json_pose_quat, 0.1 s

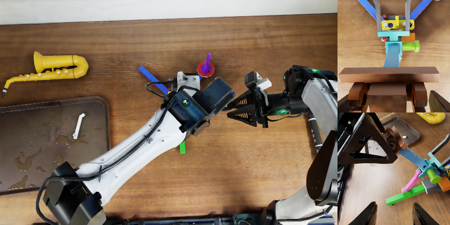R 295 -145 197, 6 94 -34, 91 -20 -37, 34. L 300 -19 192, 46 3 -89, 2 -100 -2, 66. Camera 27 35 890, 36 -1 -93, -4 -100 0
{"right": {"position": [0.295, -0.145, 0.197], "rotation": [0.467, -0.698, -0.429, -0.331], "gripper": 0.034}, "left": {"position": [0.300, -0.019, 0.192], "rotation": [0.011, -0.971, -0.010, -0.239], "gripper": 0.066}}

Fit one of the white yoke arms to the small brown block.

{"right": {"position": [0.295, -0.144, 0.197], "rotation": [0.468, -0.698, -0.429, -0.332]}, "left": {"position": [0.290, -0.017, 0.213], "rotation": [0.009, -0.971, -0.010, -0.240]}}
